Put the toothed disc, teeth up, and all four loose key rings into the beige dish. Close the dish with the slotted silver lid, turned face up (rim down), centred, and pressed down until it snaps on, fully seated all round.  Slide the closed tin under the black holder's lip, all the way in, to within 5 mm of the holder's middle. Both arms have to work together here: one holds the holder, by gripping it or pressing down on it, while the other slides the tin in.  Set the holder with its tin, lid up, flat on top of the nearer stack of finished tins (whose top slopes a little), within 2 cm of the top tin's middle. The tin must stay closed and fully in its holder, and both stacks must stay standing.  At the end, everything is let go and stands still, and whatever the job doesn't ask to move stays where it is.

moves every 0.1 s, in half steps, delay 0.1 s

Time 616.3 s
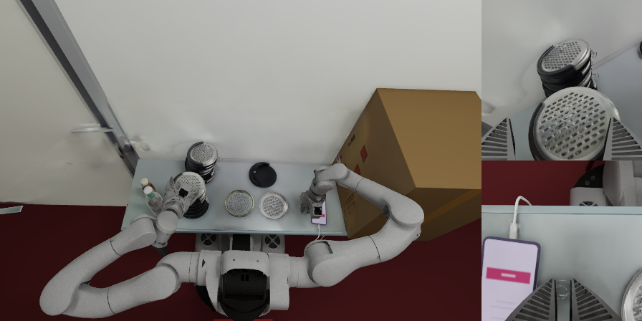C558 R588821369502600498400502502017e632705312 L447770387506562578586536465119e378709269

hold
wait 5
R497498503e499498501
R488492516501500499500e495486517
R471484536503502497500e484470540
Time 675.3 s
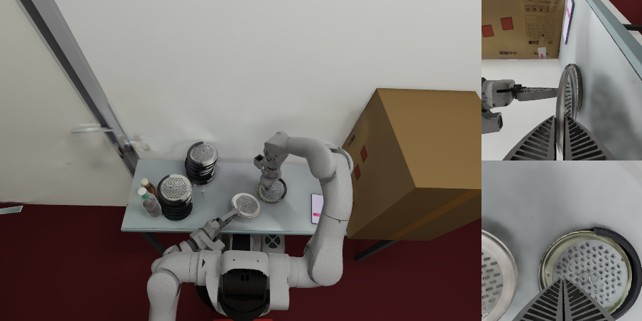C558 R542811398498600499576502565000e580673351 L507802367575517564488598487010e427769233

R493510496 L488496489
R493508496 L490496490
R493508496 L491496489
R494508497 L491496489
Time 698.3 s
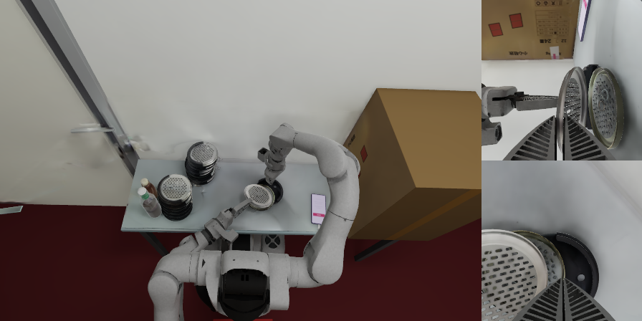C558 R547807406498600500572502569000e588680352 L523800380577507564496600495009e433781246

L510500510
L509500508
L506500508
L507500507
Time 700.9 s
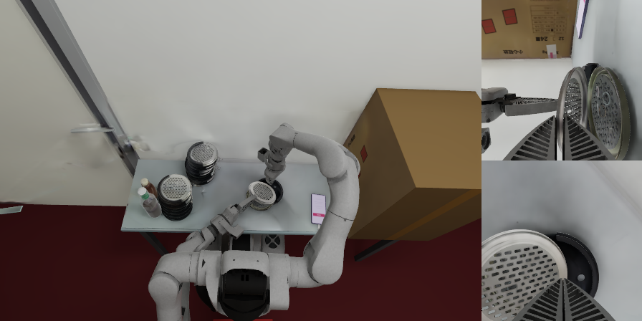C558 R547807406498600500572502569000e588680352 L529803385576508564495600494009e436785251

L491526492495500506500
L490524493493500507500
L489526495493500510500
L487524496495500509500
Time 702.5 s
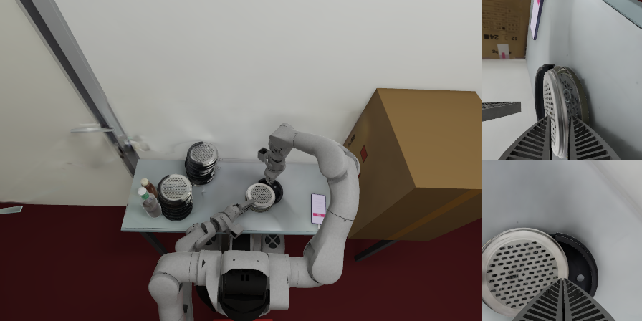C558 R547807406498600500572502569000e588680352 L526815382571541558470591472023e439786253

L486498492
L488496492
L490498490
L491498492
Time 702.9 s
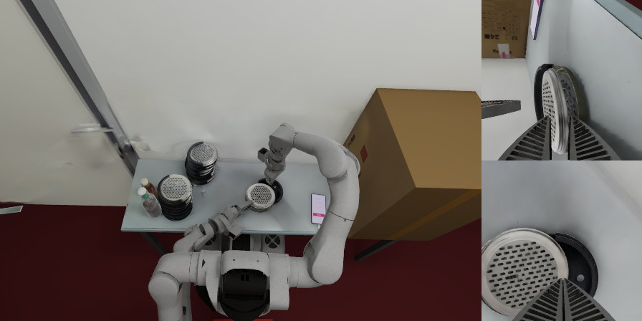C558 R547807406498600500572502569000e588680352 L524815381570541558470591472023e438785251

L490498493
L490496493
L493496493
L493496493
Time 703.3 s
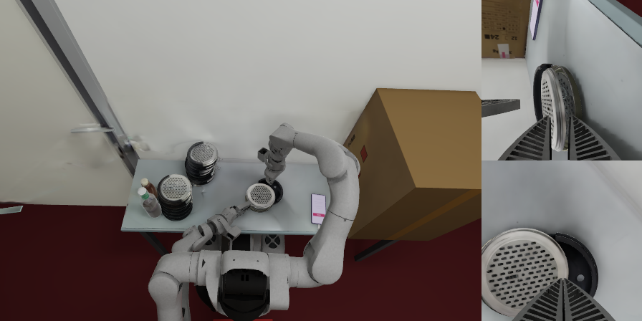C558 R547807406498600500572502569000e588680352 L523815380570541558470591472023e437784250

L493496493
L493496493
L493496493
L491498495
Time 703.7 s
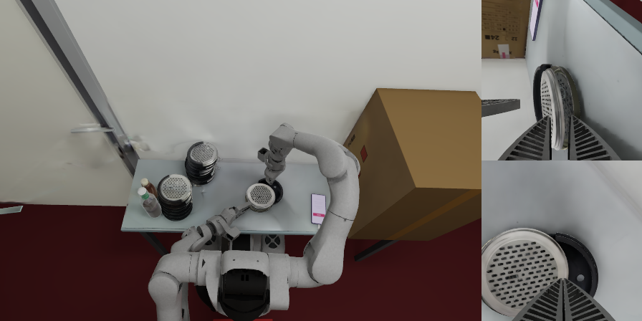C558 R547807406498600500572502569000e588680352 L522815379570541558470591472023e436784249

L491498495
L494498495
L494496495503500500477
L494496495503500500477
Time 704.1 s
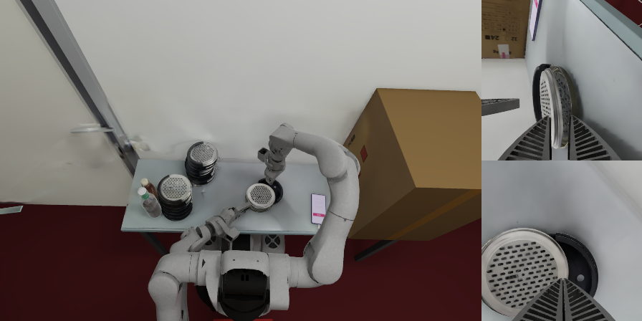C558 R547807406498600500572502569000e588680352 L521815378571541558471591472015e436783248

L491500495501500501494
L493500496
L496500499
L496500499
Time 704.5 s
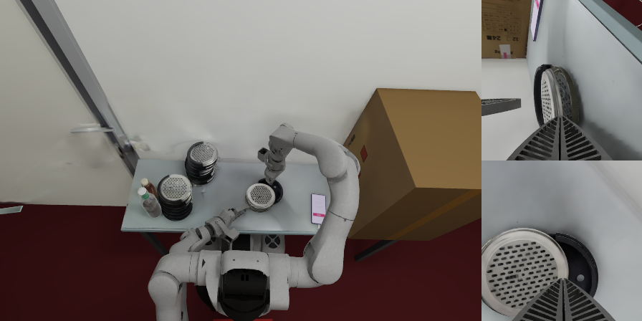C558 R547807406498600500572502569000e588680352 L521815378570540559471592472000e436782247

L496498499
L496498499
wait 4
R504510504 L499500501499500501524
R510520507500502500500 L499500501496500504524
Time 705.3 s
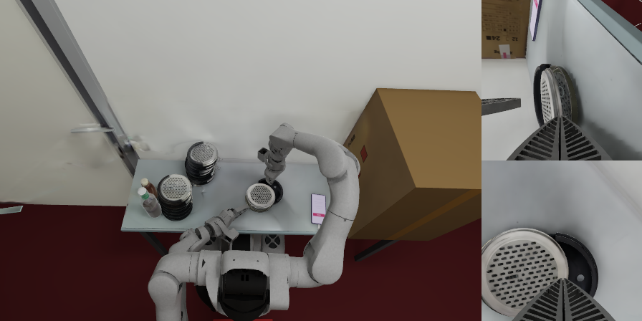C558 R547807406497600500572502569000e588680353 L520815377570541558470591473003e436782247

R514528508 L500498503496500504518
R516530509500504500500 L502494504497500503500
R514528508500506500500 L504496504496500502500
R513524510 L504496504496500502500
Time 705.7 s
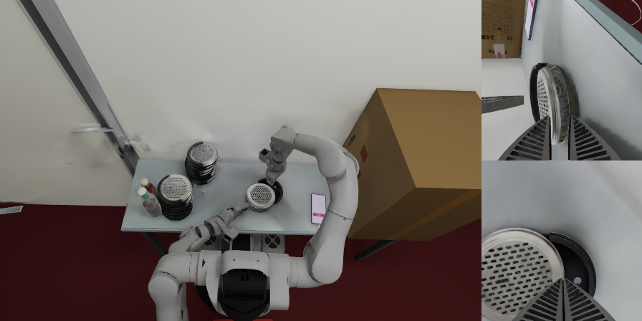C558 R549811407497600500574502568000e588683354 L519815377569544557467590470023e436783248

R510522507 L503496503497500503500
R511520505499504499500 L504494501
R507514504 L504496501
R503514500 L509498503496500502500
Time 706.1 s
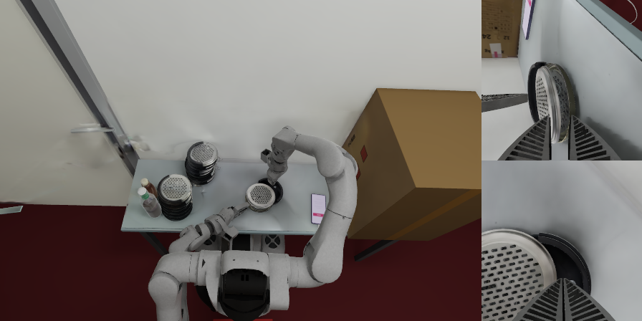C558 R550815409498600500575502566000e589685355 L519815378568546557465589469023e436784250

R504516496 L510498504494500503500
R503518497 L510494507496500504500
R501518499 L509496505
R503516500 L509494505496500502500
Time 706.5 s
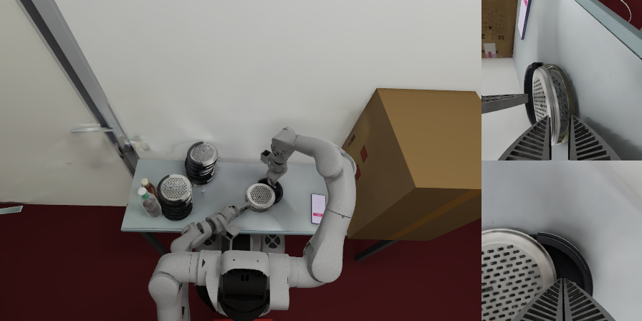C558 R551817409498600499575502566000e588687355 L520815378567550555462587467023e436785252

R501514499 L509496505
R503512500 L509494505496498502500
R503510500 L509496503
R503510500 L507498504
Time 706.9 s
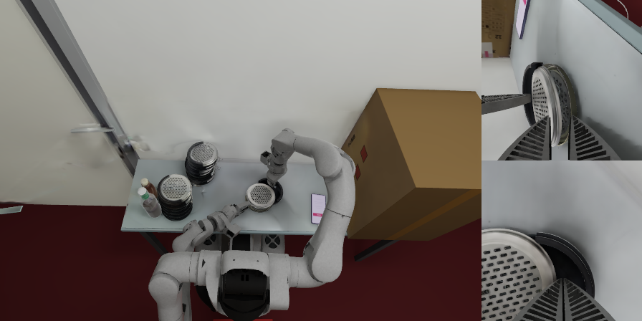C558 R550819408498600499575502566000e588688356 L520815379566553554461585465023e437787254

R501508501 L509502505
R501506501 L509502505
R501506501 L507502504
R503506500 L507504504
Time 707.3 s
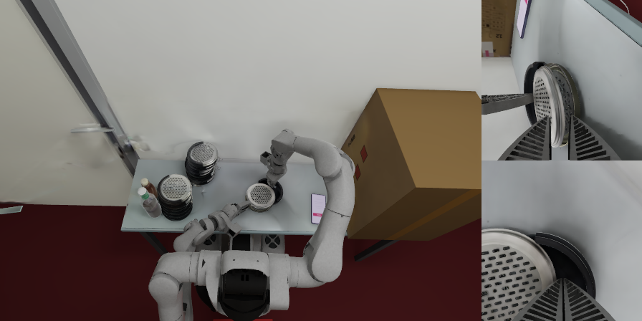C558 R550820408498600499575502566000e588689356 L521815380565552554461585465023e438787255

R503506500 L509504503
R503506500 L509504503
R501506499 L507504504
R501506499 L507504504
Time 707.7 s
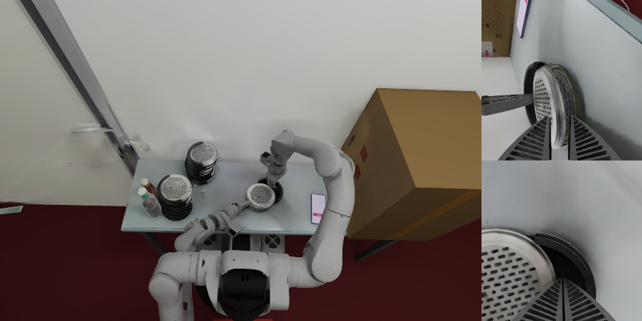C558 R550821409498600499575502566000e588689356 L522815380565553554461585465023e439788256

R501506499 L509502503
R501506499 L509502503
R501506499 L507504504
R501506499 L507504504
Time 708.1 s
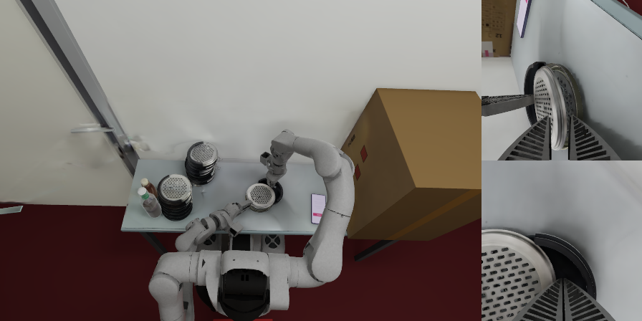C558 R550821409498600499575502566000e588689356 L523815381565553554461585465023e439788256

R501504499 L507502501
L507502501
L504502501
L503502500
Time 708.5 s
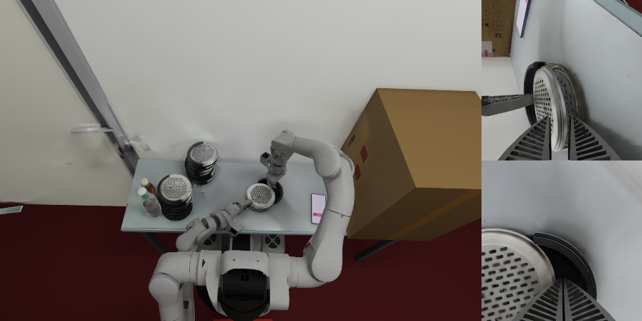C558 R551822408498600499575502566000e588689356 L523816382565553554461585465023e439788257

L503502500
L503502500
L504502498
hold
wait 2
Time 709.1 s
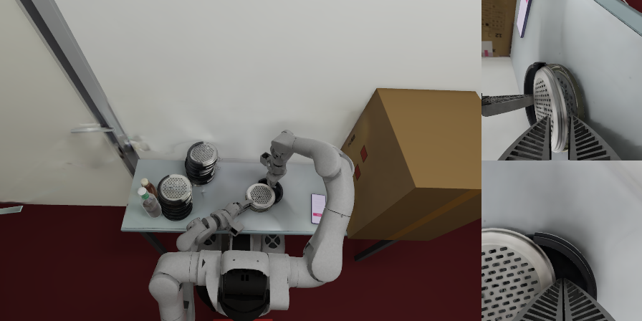C558 R551822408498600499575502566000e588689356 L524816381566553554461585464023e440788257

hold
L501502501
L503504503
L506502505
L507500507
L507498507
L506500505504500498500
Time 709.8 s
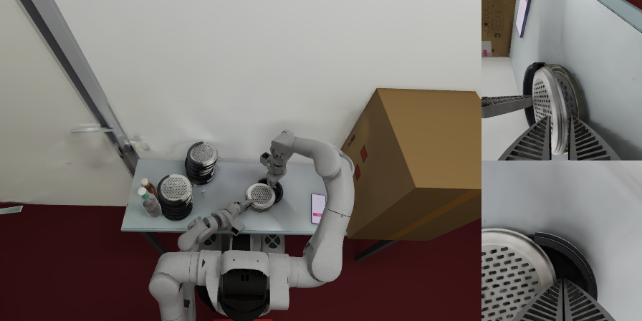C558 R551822408498600499575502566000e588689356 L525816382565553554461585464023e440789258

L506500505
hold
L507494501508502488500
L510490507518502478500
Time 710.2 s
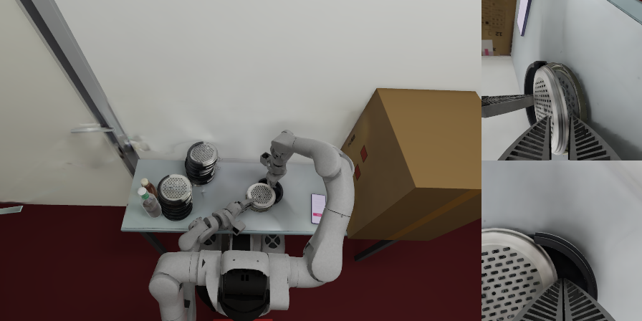C558 R551822408498600499575502566000e588690356 L526815384567550556464587466023e440789257

L503500503523500475500
L506498500523502472500
L503504494512502484500
L497508494
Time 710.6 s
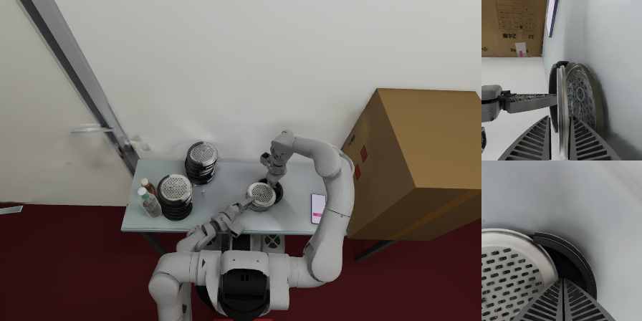C558 R551822408498600500575502566000e588690356 L528813386574528562480596480023e437786253

L497502497
hold
hold
hold
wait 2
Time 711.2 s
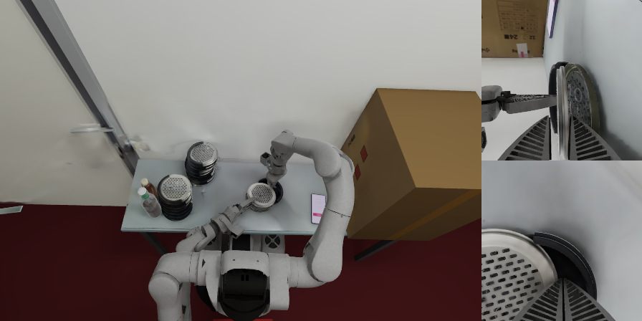C558 R551822408498600499575502566000e588690356 L528813385574527562481596481023e437786252

hold
hold
L499500499500500500477
L500500500500500500477
L500500500500500500489
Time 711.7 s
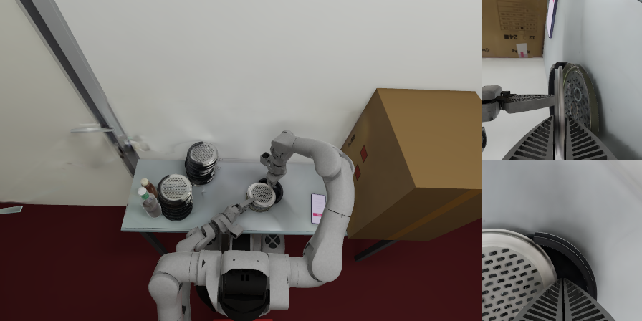C558 R551822408498600499575502566000e588689356 L528813385574527562480596481012e437786252

L500500500500500500489
L500500500500500500489
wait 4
R500488500 L496498496
R500476500 L491498492
R501468501 L491494492501500499490
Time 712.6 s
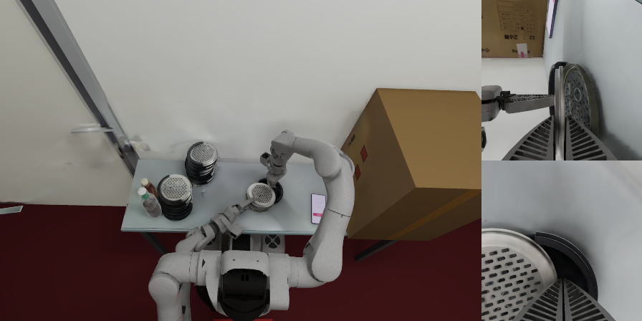C558 R551821408498600499575502566000e588689356 L527813385574527562480596481012e437785252

R500464503 L494490495504500496490
R500464503 L497486497505500494490
R500464503 L498490496504500496490
R497464500 L497488494505500494490
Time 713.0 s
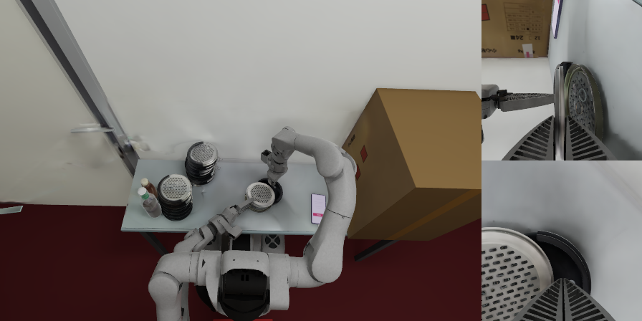C558 R551815408498600499576502565000e588686355 L526811384575523562483597484012e436784250

R496464499 L494486495504500493490
R494466497 L493488493504500493490
R496474499 L496488496504500496490
R494484497 L493496490
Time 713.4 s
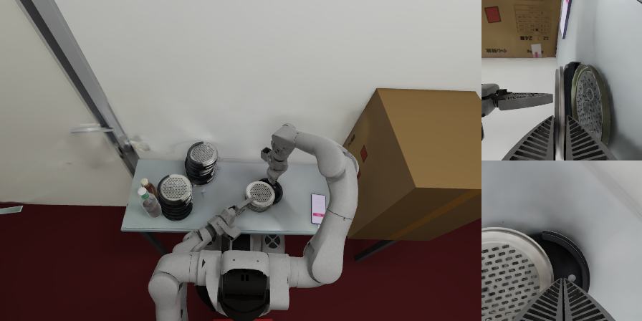C558 R550810408498600499576502565000e588683353 L525808383576518563488598487012e435783249

R491492495501496501500 L487498488
R493492496 L485496486
R494492500 L487494488
R494492503501498499500 L490494488
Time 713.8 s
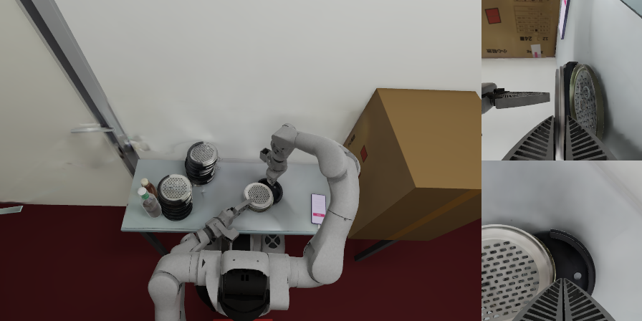C558 R549809406497600499575503566000e588681353 L523808381575518563487598487012e433782247

R493494502 L491494489
R494494500501498499500 L491494489
R497494497 L491492492
R496494499501496499500 L493492493
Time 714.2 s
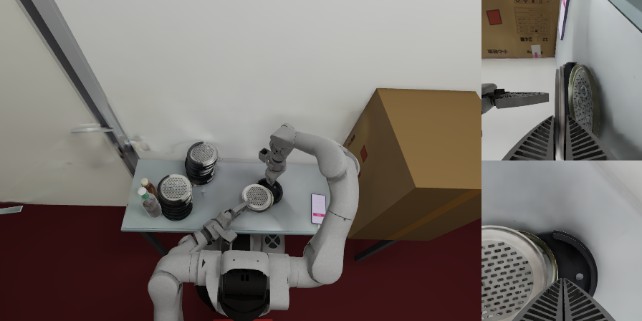C558 R547808405497600499574503567000e588681353 L520808379575518563487598487012e432780245

R496494502 L494494492
R497494503 L496494493
R497494503 L494494495
R497494503 L496492496
